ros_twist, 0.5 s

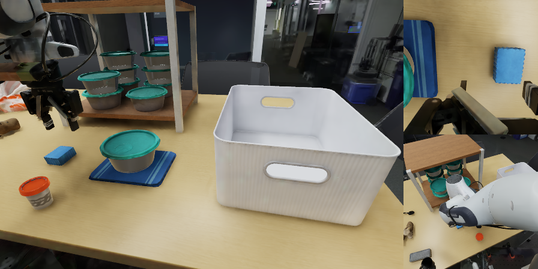R 367 289 102, 2 -1 -100, -46 89 -2, 71. Camera 174 -316 338, 71 54 -46, 59 -80 -2

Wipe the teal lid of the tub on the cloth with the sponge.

twist: {linear: {x: -0.016, y: 0.027, z: -0.083}, angular: {x: 0.00, y: 0.00, z: 0.00}}
gripper: {position: 0.070}
